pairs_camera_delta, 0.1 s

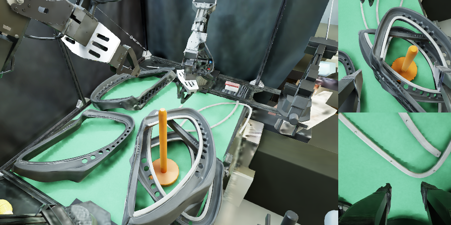R 52 -59 939, -10 75 65, 29 65 -71, 28. L -99 -103 458, 45 17 88, 76 45 -48, 74. Camera 723, 1 -73 -68

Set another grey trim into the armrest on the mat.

R: position x=+27 y=+11 z=+5 rotation rx=+1.4 ry=-0.1 rz=-1.9 | L: position x=+0 y=+0 z=+0 rotation rx=+0.0 ry=-0.1 rz=+0.1 grip=+1
